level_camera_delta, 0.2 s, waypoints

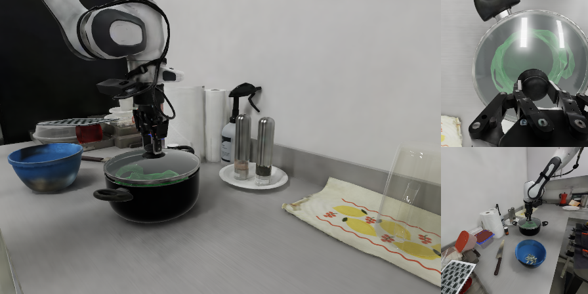R -173 208 674, 0 100 0, -70 0 72, 46. Camera 368, 1 29 96, 100 -2 0

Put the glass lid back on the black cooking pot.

R500504500500500500460
